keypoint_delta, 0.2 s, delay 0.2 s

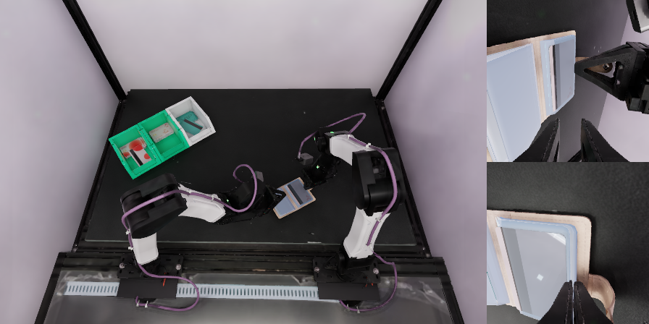R 210 935 450, -29 94 -15, 84 33 44, 0. L 108 887 392, 76 51 39, 46 -86 23, 15. Camera 956, -2 86 51, 100 2 0

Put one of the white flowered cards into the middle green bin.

R494505501501500493501500493 L513524507502498500498505498
